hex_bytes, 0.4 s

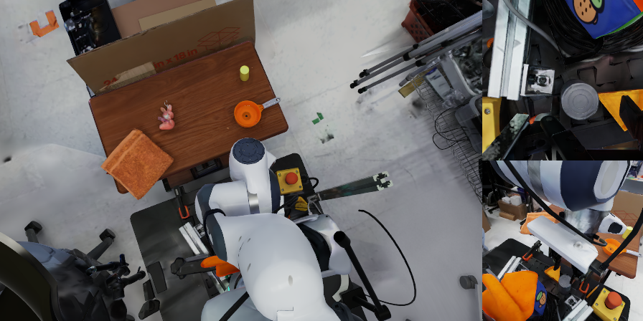R 21 1062 65, 1 97 -24, -98 -3 -17, 59. Camera 1154, 0 99 17, 100 0 0

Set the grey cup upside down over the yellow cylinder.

7FC7FE7E87F8800802555
